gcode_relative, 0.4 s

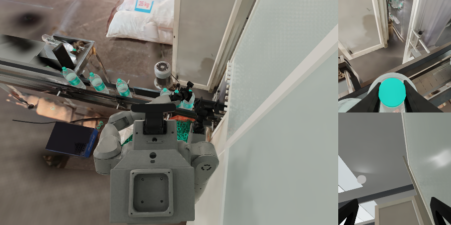R 291 -278 705, 30 -17 94, -6 -99 -16, 89. L 573 -233 373, 64 -54 -55, -65 -76 -2, 27. Camera -189 -46 1488, 47 -2 -89, -2 -100 1

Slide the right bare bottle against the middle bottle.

T2 G91 G1 X-2.0 Y-1.9 Z-17.8 A0.3 B0.1 C-0.2 S0.0
